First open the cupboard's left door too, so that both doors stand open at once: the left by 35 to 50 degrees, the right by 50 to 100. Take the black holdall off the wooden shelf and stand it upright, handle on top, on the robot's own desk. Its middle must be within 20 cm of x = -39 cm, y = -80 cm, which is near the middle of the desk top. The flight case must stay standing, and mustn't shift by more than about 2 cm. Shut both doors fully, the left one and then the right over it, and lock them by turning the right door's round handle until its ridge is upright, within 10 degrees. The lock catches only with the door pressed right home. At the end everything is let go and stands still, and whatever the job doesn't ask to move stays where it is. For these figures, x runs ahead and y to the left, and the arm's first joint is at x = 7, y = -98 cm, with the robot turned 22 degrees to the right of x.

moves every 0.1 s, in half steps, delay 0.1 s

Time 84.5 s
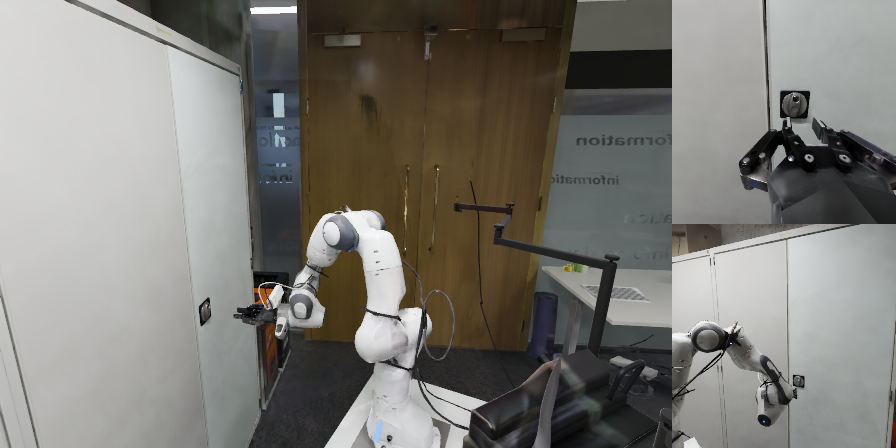C514 R399663566401500510510499599042e512564512

hold
hold
hold
hold
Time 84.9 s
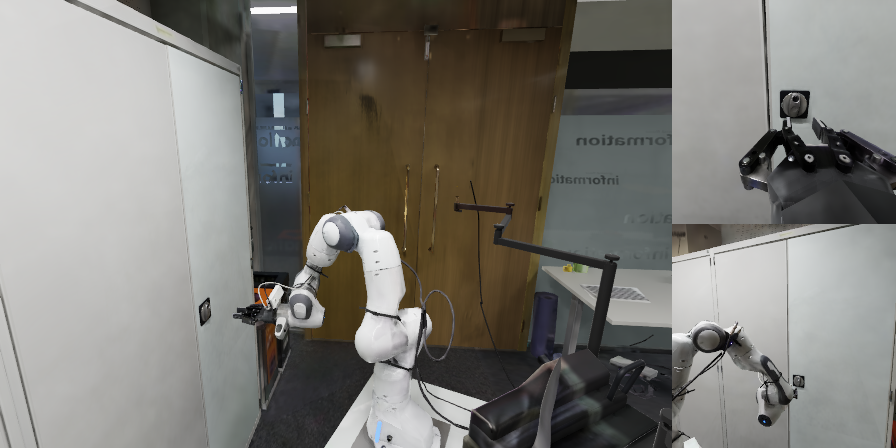C514 R398663566401500510510499599042e512565512

hold
hold
hold
hold
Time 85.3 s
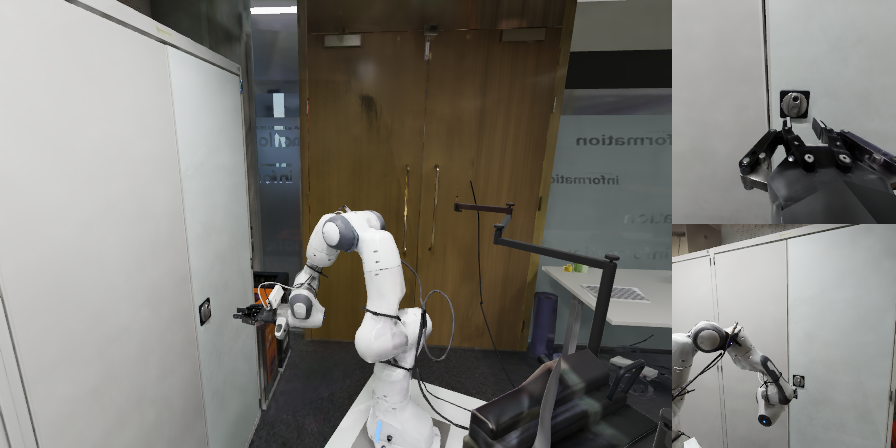C514 R398663566401500510510499599042e512565512

done
